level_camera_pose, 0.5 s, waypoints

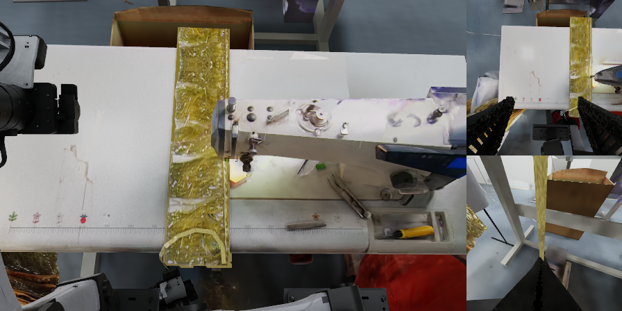R -121 1076 123, -32 37 87, 93 -2 35, 0. L -260 528 290, 0 89 46, 100 -1 2, 94. Camera 845, 4 92 39, 100 -4 0
R470769281468537587593498535000 L435632323500589546600499502094

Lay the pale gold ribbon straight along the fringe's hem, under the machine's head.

R472761275467542585593499536000
